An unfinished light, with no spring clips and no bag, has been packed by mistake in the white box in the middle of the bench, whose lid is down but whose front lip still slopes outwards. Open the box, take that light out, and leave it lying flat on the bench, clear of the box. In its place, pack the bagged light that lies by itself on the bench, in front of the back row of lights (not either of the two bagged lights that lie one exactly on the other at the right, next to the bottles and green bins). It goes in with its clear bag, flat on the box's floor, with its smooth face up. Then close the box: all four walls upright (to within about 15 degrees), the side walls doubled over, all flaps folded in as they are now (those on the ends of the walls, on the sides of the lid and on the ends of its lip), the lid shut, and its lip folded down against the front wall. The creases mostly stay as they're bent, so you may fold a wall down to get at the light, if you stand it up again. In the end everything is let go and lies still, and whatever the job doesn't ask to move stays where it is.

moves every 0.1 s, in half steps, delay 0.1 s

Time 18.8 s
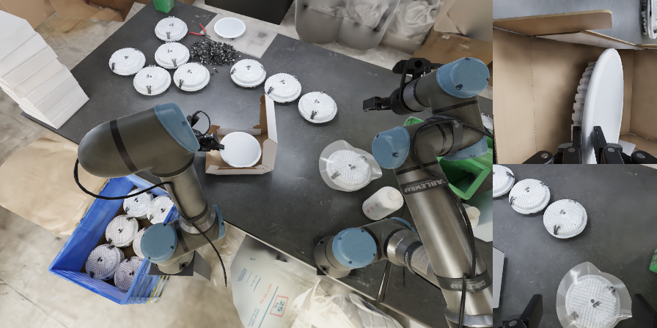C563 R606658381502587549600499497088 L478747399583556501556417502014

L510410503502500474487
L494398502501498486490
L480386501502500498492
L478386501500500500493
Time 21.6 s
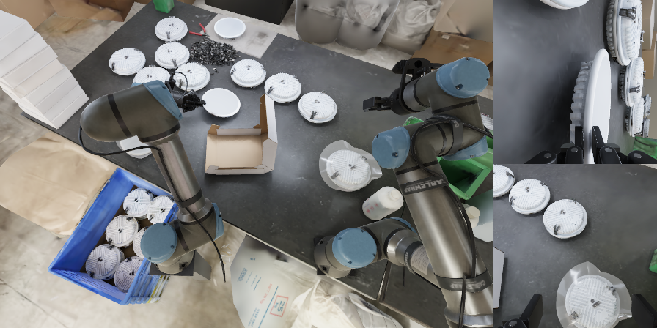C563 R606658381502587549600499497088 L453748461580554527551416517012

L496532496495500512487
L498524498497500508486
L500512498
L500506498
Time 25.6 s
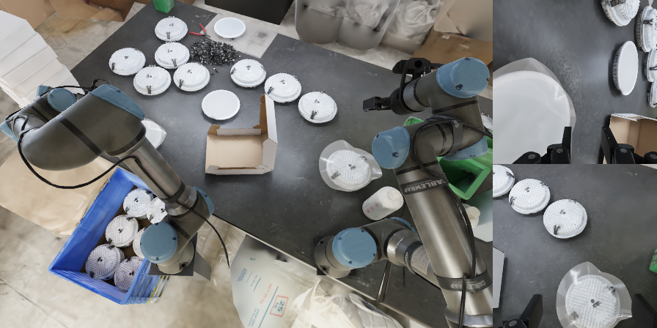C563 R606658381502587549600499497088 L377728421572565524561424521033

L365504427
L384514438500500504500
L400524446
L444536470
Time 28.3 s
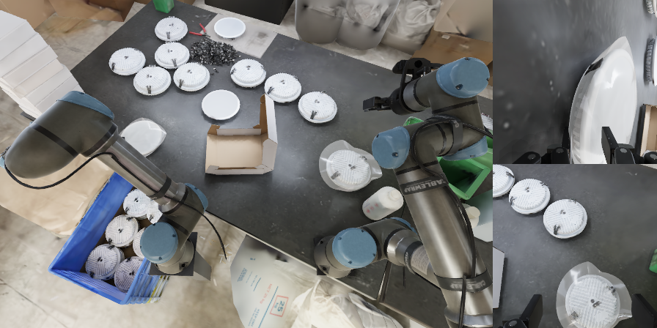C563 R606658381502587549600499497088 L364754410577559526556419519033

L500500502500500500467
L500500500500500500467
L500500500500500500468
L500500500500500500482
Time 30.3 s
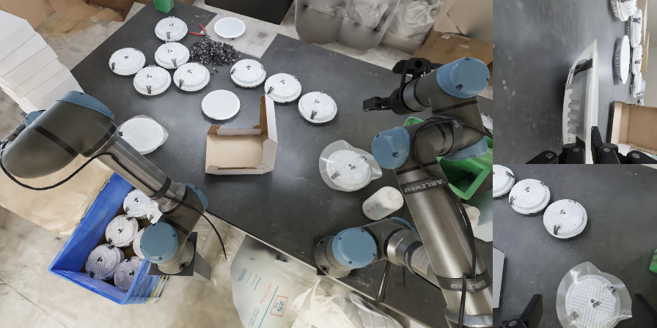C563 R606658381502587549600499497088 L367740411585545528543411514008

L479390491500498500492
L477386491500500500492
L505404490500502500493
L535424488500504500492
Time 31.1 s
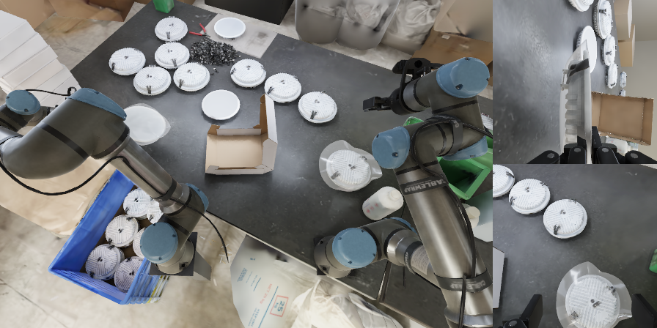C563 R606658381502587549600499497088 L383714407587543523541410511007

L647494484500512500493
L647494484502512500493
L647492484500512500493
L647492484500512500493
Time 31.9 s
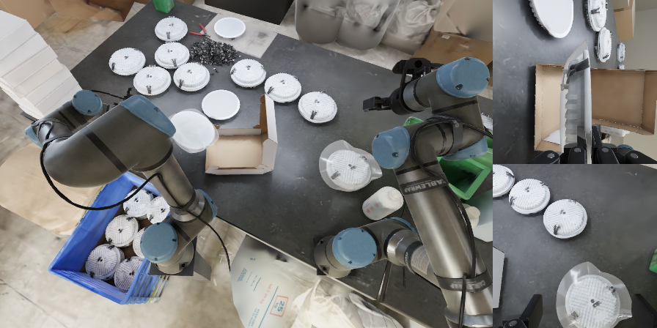C563 R606658381502587549600499497088 L436712402590542509542409504007

L645498484500514500493
L641500485500512500493
L611524489500508500493
L588544492
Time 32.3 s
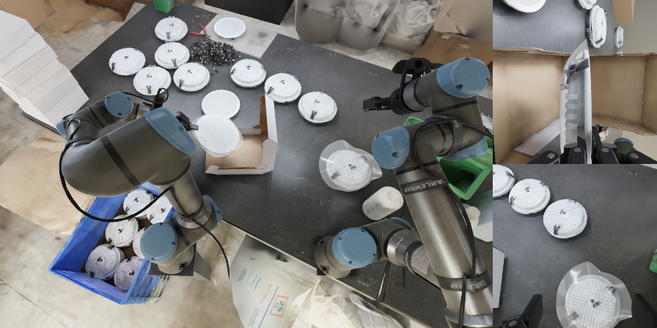C563 R606658381502587549600499497088 L458712399591542503542409502007

L550552497
L534544500
L512524501
L506512500
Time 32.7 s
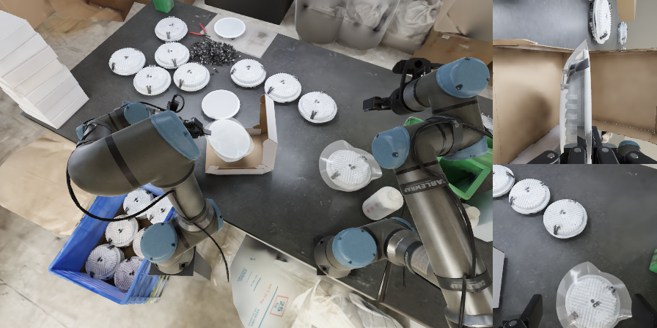C563 R606658381502587549600499497088 L468721399591542502542409501007

hold
hold
L510512499
L518526499
L530546500
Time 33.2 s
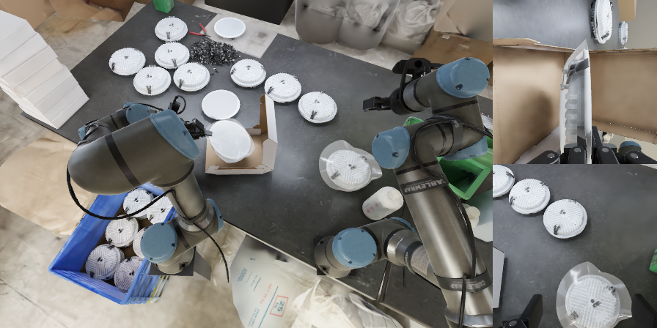C563 R606658381502587549600499497088 L469722399590543502542409501007

L536558500
L538562499
L536560500
L526554500500500502493
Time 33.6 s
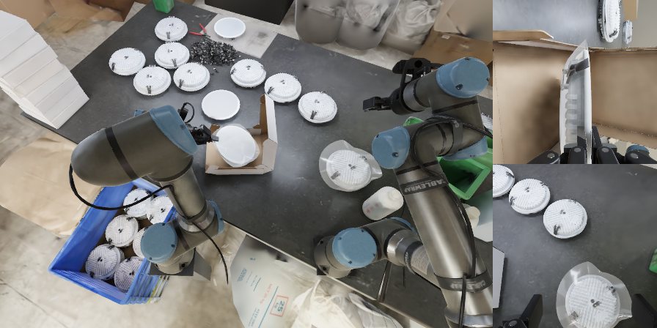C563 R606658381502587549600499497088 L476733399590543502543409501007

L518550501
L500548500499500516493
L490550499498500528492
L486546497498500536492
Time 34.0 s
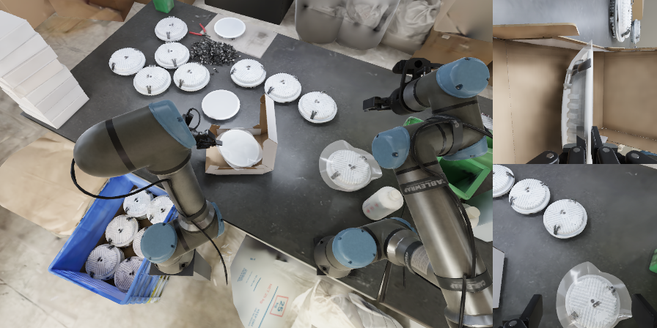C563 R606658381502587549600499497088 L477742399587550502550413502010

L488540497500500534490
L492536499500500532489
L494536498498500530488
L496528498500500524487
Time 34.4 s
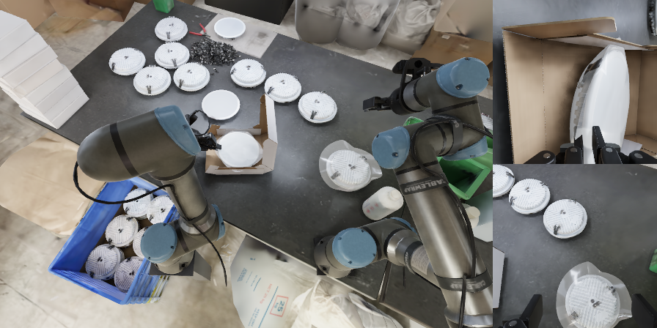C563 R606658381502587549600499497088 L475750399574567502567426502013

L496520498499500518486
L498510498501500508490
hold
hold
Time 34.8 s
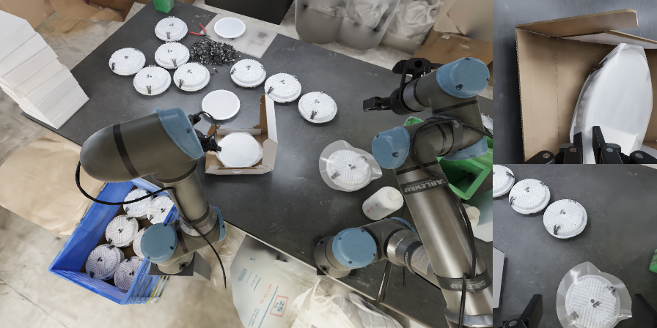C563 R606658381502587549600499497088 L474752399569572502572431502013

hold
hold
L500500500500500500524
L500500500500500500524
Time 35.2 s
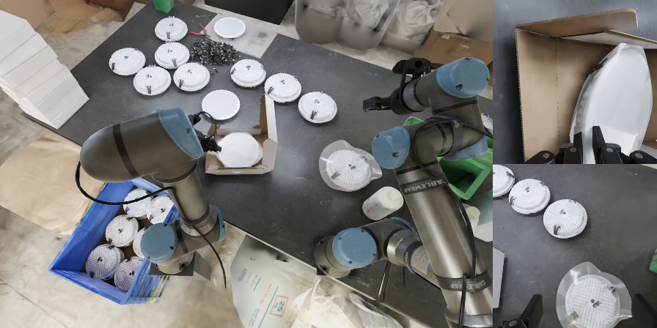C563 R606658381502587549600499497088 L474752399569572502572431502013

L500500500500500500524
L500500500500500500514
hold
hold
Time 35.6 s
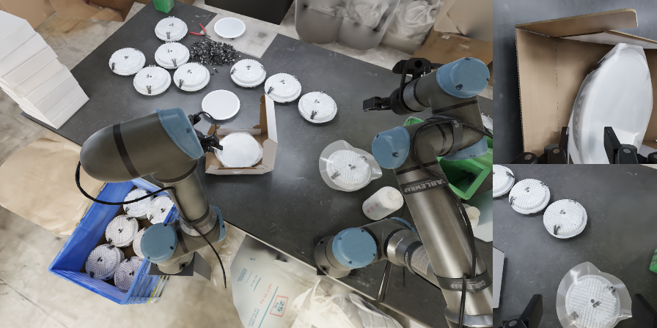C563 R606658381502587549600499497088 L474752399569572502572431502037

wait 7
L494492498
L486484499
L474472500
L466466502
L454462501500500496500
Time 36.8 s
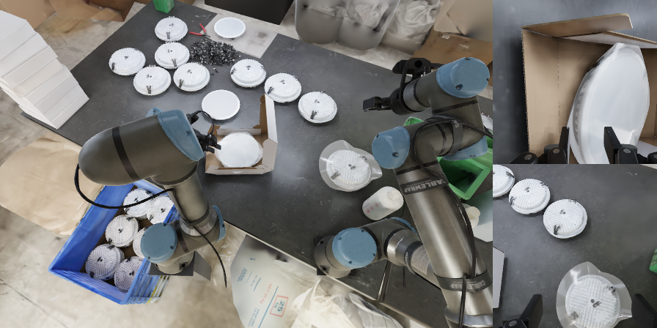C563 R606658381502587549600499497088 L471749398570572502572430502037

L448464501501500490500
L442468502501500484500
L442474502503500482500
L444494502501500484500
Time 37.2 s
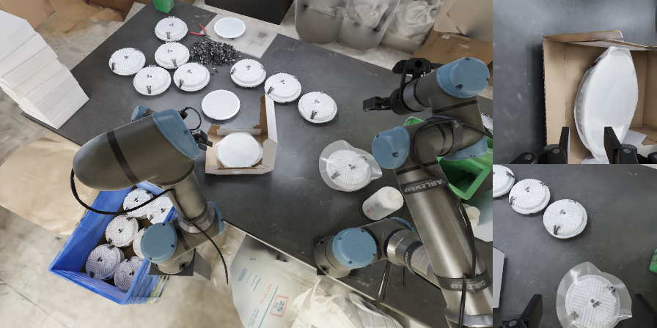C563 R606658381502587549600499497088 L462743398574567502567426502037

L448512501501500484500
L460522501499500488500
L470518502501500492500
L486510501
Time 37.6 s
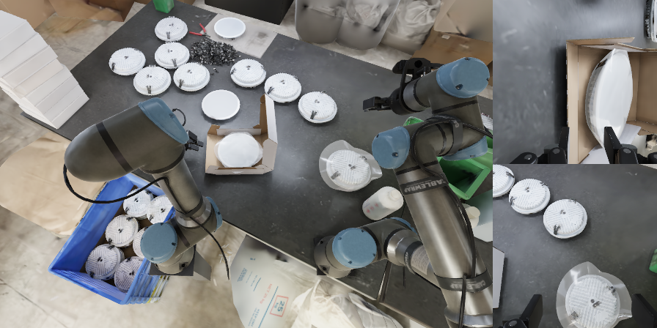C563 R606658381502587549600499497088 L454745398580560502560420502037

L494504500
hold
hold
L504508500
L508516501500500498500
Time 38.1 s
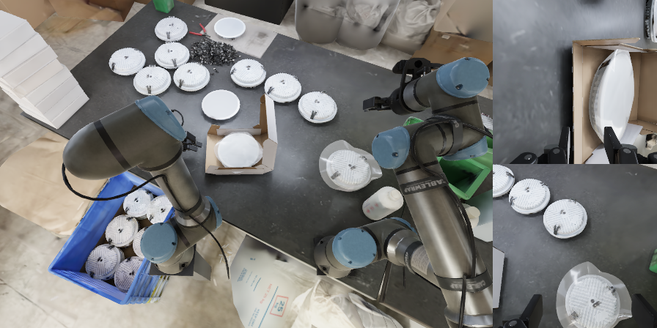C563 R606658381502587549600499497088 L453746398580559502559420501037

L516530501
L522538501500500496500
L528532498
L528522500
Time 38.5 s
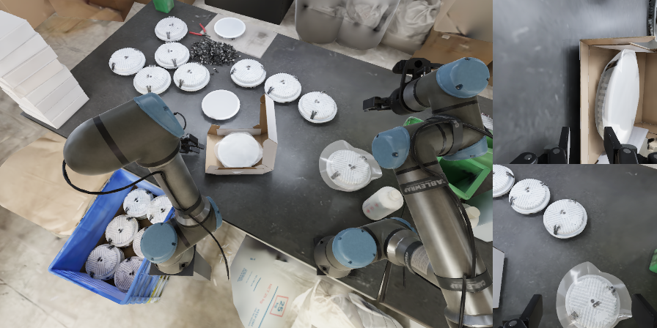C563 R606658381502587549600499497088 L456752399581558502558419501037

L530510500
L530508500
L524504498
L518504501
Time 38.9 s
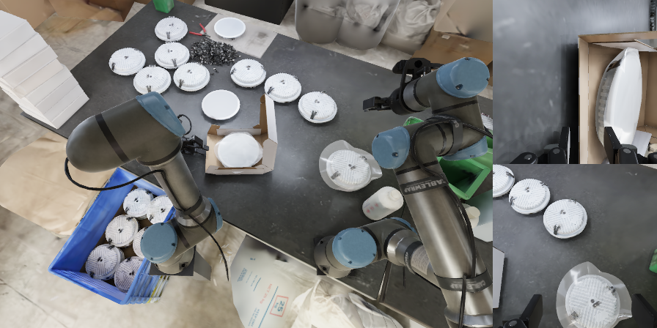C563 R606658381502587549600499497088 L461754399581558502558419501037

L512496499
L510490499
L510480499
L516474501
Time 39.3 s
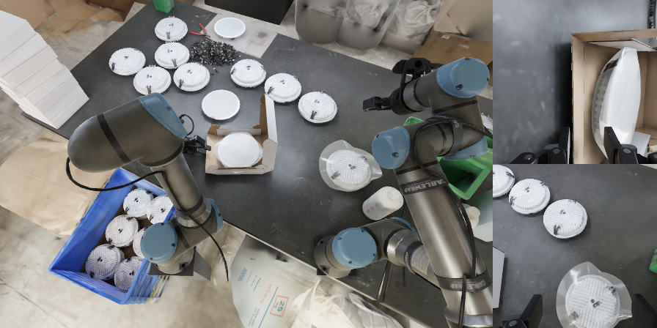C563 R606658381502587549600499497088 L462752399582558502558418502037

L524470502
L528470502
L530476502
L530482500
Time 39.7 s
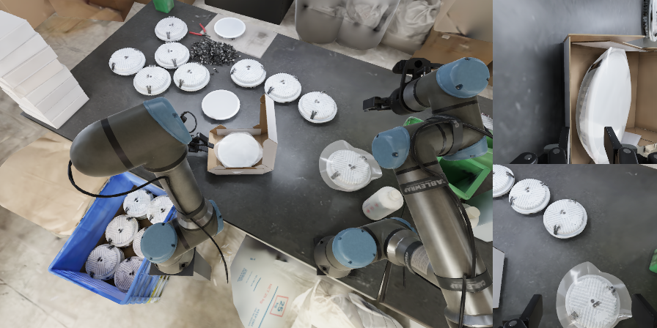C563 R606658381502587549600499497088 L466748399581558502558418501037

L530488500
L528492500
L522494501
L516496499
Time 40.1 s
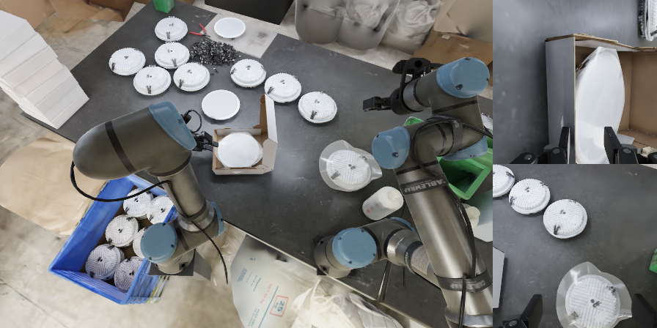C563 R606658381502587549600499497088 L471746399582558502558418502037

L498486500
L486478499
L480444499
L486420499500500504500
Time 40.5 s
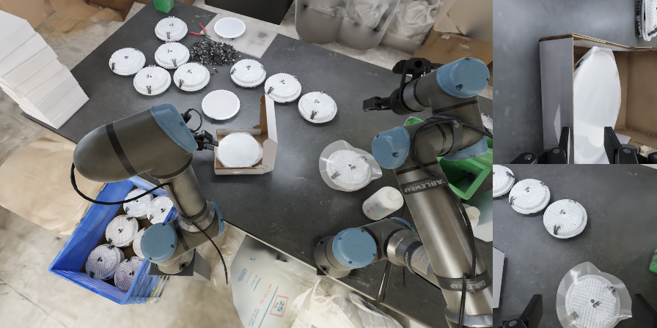C563 R606658381502587549600499497088 L471743399582558502558418502037

L508380501501500508500
L526362502499500510500
L548354503499502512500
L556362502501500512500
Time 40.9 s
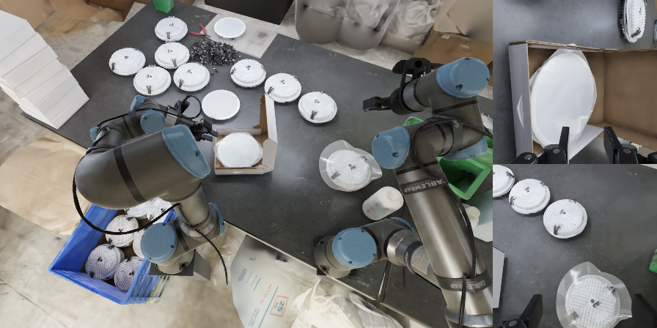C563 R606658381502587549600499497088 L473723399579561502561421502037

L576378501501500510500
L588386500501500508500
L604400501499500508500
L612406503501500508500
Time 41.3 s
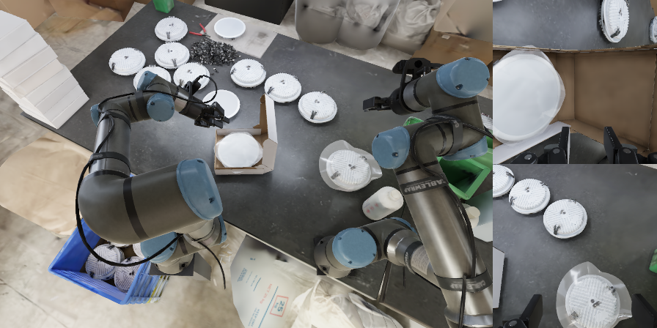C563 R606658381502587549600499497088 L486701399575566502566425502037

L620414502501500508500
L620414502501500508500
L608442501500500506500
L594472502
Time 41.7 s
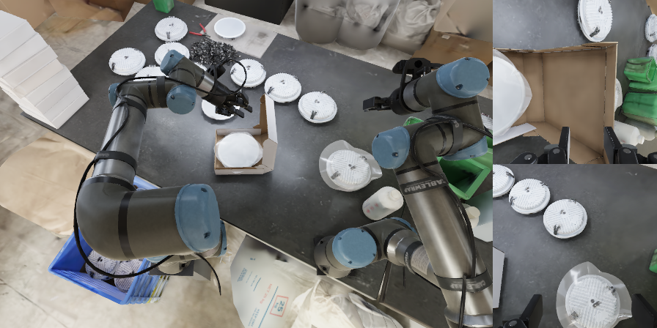C563 R606658381502587549600499497088 L507685400571570502570429502037

L562508502
L542516501
L516516501
L510508497
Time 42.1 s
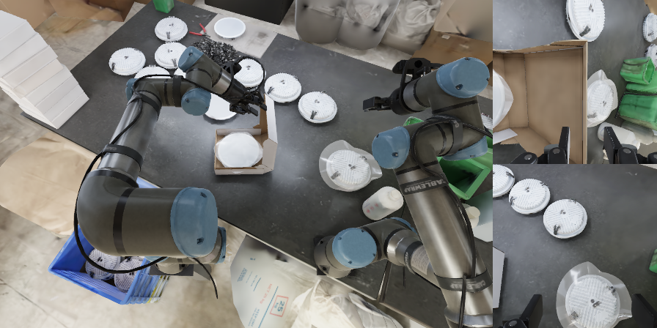C563 R606658381502587549600499497088 L519686400571571502571429502037

hold
hold
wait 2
L516514499
L528528500
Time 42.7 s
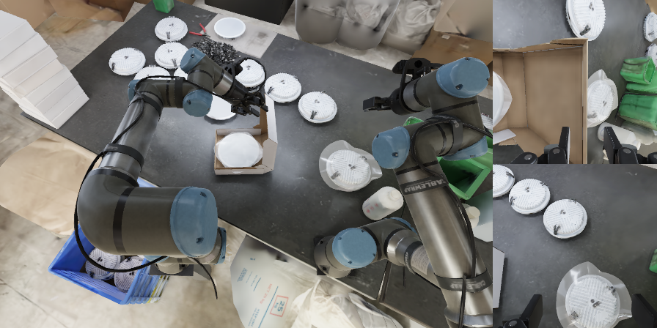C563 R606658381502587549600499497088 L519686400571570502570429502037

L540540501
L538540501
L524526500
L510512499
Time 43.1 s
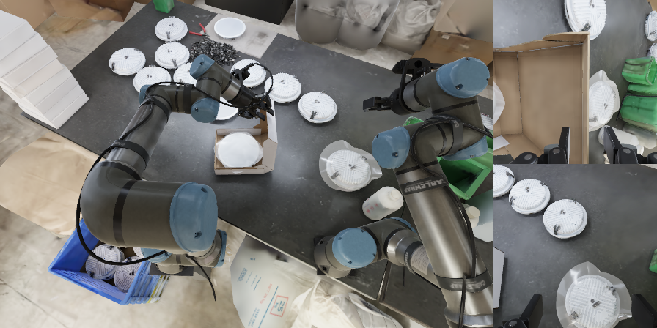C563 R606658381502587549600499497088 L525692400571570502570429502037

hold
hold
L500502500500500502462
L500502500500500502462
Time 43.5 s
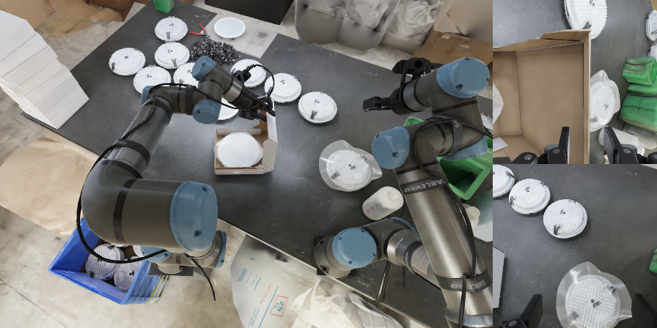C563 R606658381502587549600499497088 L526693400571571502571429502036

L500500500500500502464
L500498502500500500481
hold
hold
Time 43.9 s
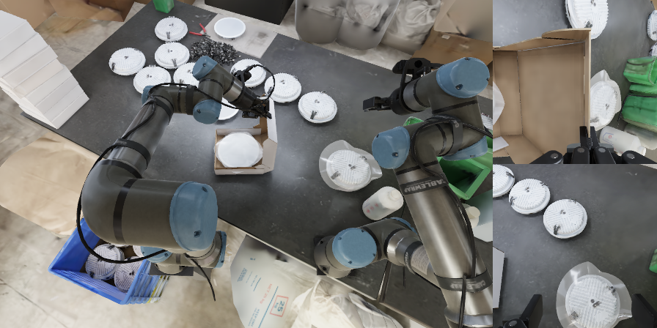C563 R606658381502587549600499497088 L526693400570571502571430502002

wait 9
L474500500500500494497
L450500499499500486497
L410504498500500476497
L391508495502500470497
L377518496502500466497
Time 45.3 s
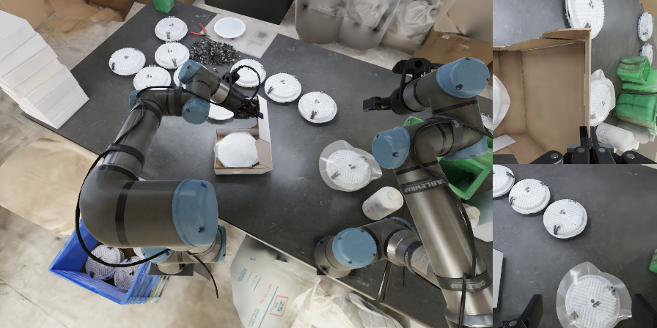C563 R606658381502587549600499497088 L513694400579562501562421502002

L380526498502500466497
L384540498500500470497
L386550498500500472497
L392562497500500474497
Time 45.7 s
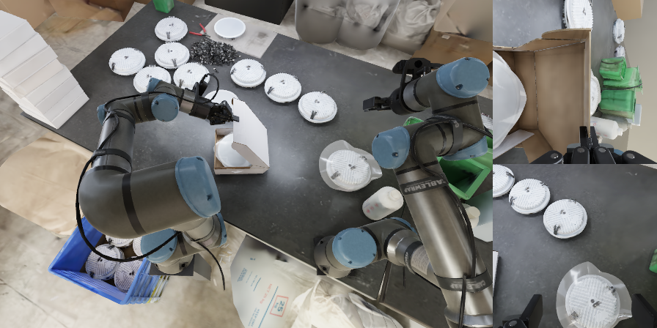C563 R606658381502587549600499497088 L494698400588547502547412501002

L396570497500500476497
L404582496501500478497
L410588496501500478498
L428588497501500482497
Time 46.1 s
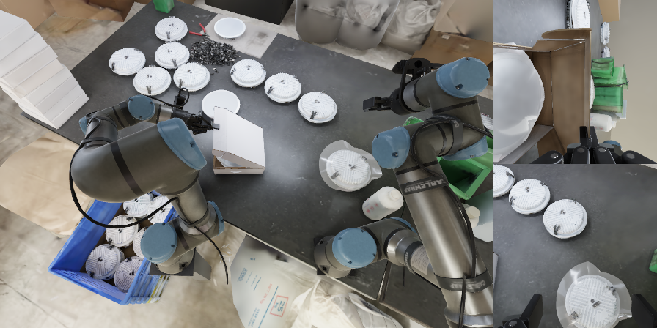C563 R606658381502587549600499497088 L473713399595531502531405501002

L442584498499500488498
L460584499499500492498
L466586498499498492498
L476586498499498492498
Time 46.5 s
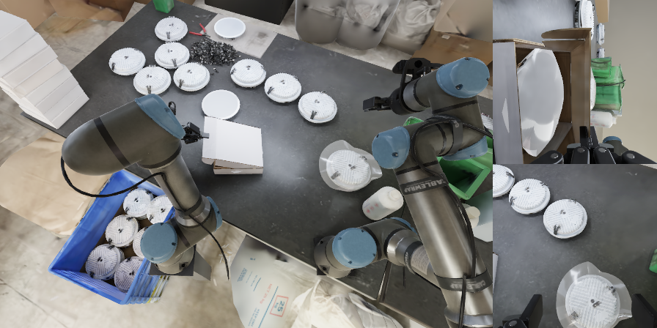C563 R606658381502587549600499497088 L465727399597526502526403501002

L478586497500500494498
L488572497
L492556497500500496497
L498526498
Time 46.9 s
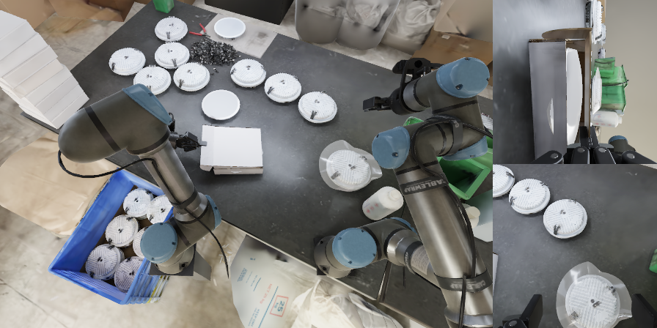C563 R606658381502587549600499497088 L461742399597522502522402501002

L498512500
hold
hold
L502500500500500500514
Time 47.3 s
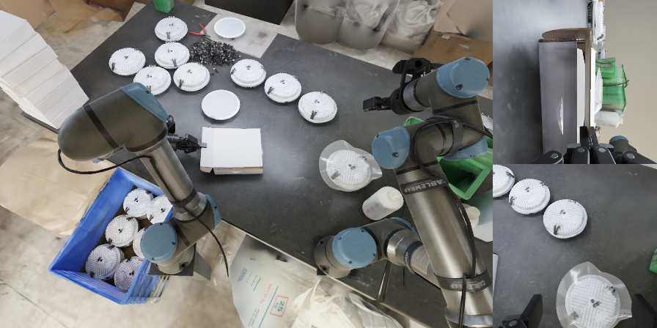C563 R606658381502587549600499497088 L461743399598521502521402501002

L502500500500500500512
L500500500500500500512
hold
hold
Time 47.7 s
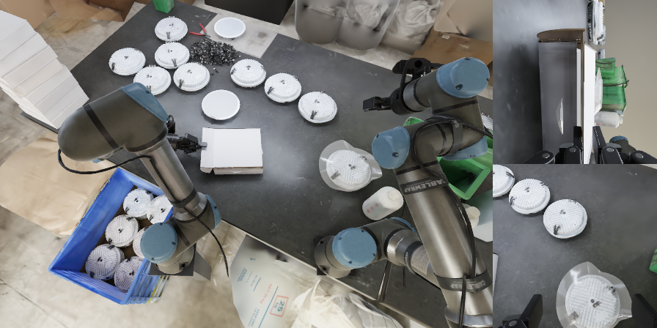C563 R606658381502587549600499497088 L461743399598521502521402501014

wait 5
L490498499
L480496499
L466492498
L458488501
L466482500499500520500
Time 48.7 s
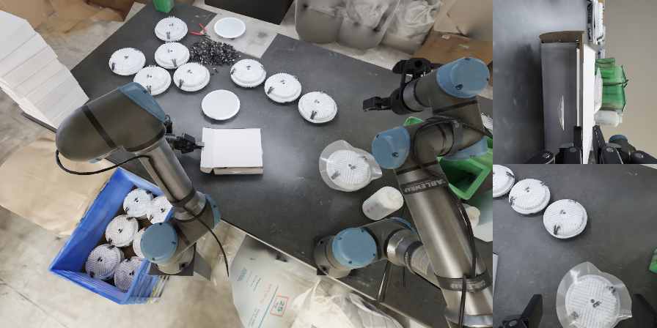C563 R606658381502587549600499497088 L456742398598521502521402501014

L478476501501500542500
L494476498499500548500
L498480498501500538500
L500490500499500518500
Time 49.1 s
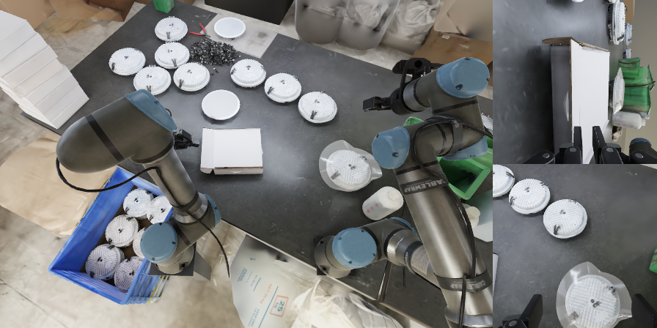C563 R606658381502587549600499497088 L453738398590544502544410501014

L500494500501500508500
hold
hold
hold
L512504501501500510486
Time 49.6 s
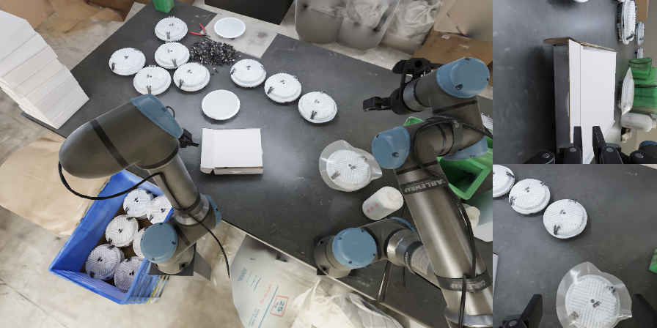C563 R606658381502587549600499497088 L453738398588547502547412501014

L522508501499500518486
L536516500498500532486
L538520499498500536500
L524530500500500526500
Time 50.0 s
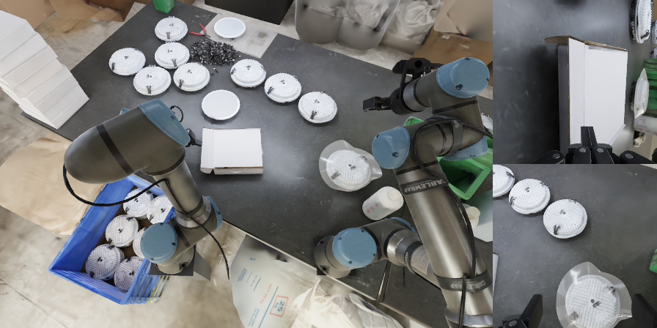C563 R606658381502587549600499497088 L457740399581558502558419502000

L502538500501500510500
L494546500
L498548498
L510544499
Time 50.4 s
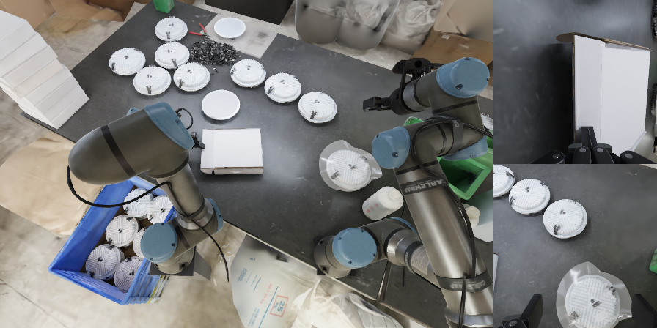C563 R606658381502587549600499497088 L458747399576564502564424502000

L516542499
L524538500
L526536500
L528526500
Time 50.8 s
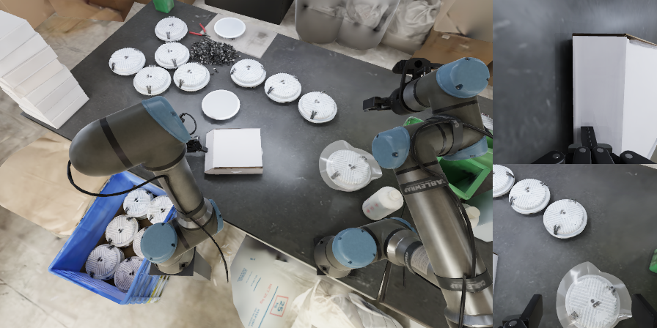C563 R606658381502587549600499497088 L462754399576564502564424502000

L528522500
L526510500
L526504498
L520498499
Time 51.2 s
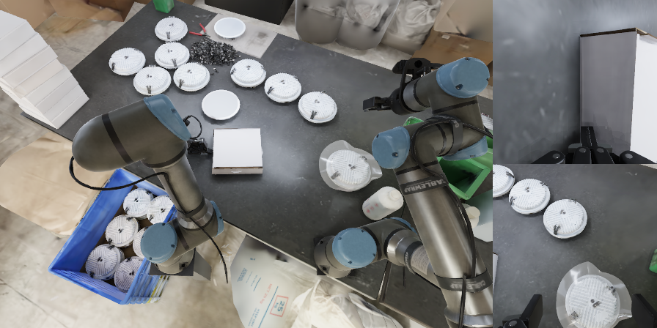C563 R606658381502587549600499497088 L466757399577564502564423502000

L514496501
L506498502
hold
hold
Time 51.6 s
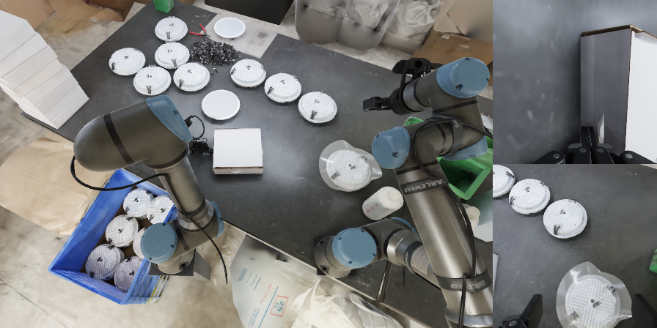C563 R606658381502587549600499497088 L468757399577564502564423502000

hold
L492496499500500500540
L482492499500500500540
L466480498500500502540
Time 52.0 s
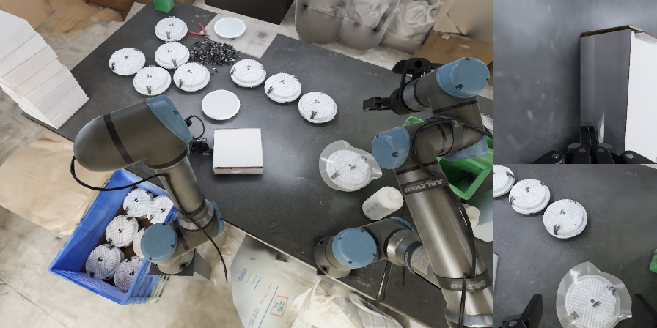C563 R606658381502587549600499497088 L467756398577564502564423502014

L456470501500500502540
L454438501501500508531
L458412501501500512518
L464392500501500516505
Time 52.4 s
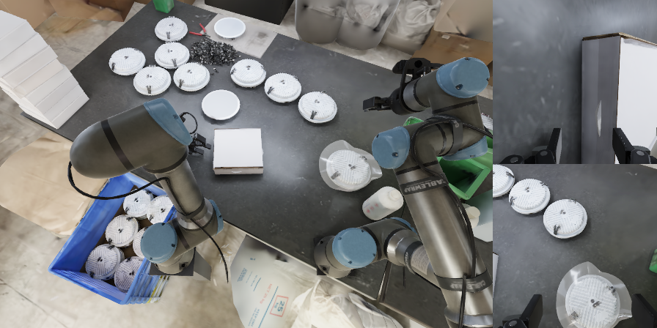C563 R606658381502587549600499497088 L459747398574567502567426502059

L464394500499500516500
L464394500499500516500
L464394500499500516500
L470414500501500512500
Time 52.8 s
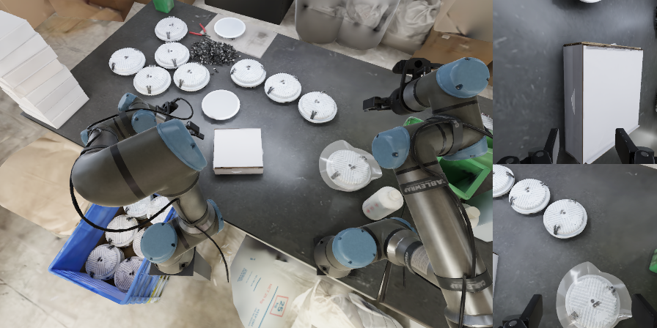C563 R606658381502587549600499497088 L454730398568573501573432502059

L478436501501500510500
L488470501
L494486500
hold
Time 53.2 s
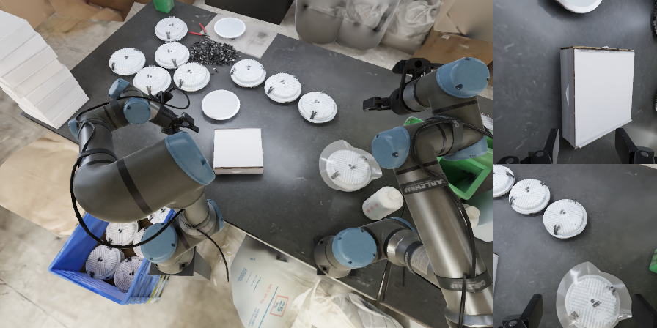C563 R606658381502587549600499497088 L450720398564577502577436502059

hold
hold
hold
hold
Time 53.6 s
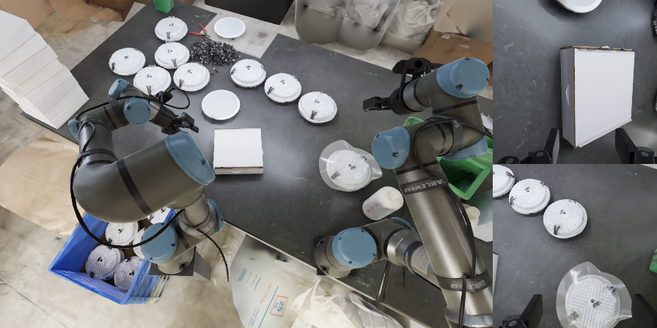C563 R606658381502587549600499497088 L450719398564577502577436502059

hold
hold
hold
hold
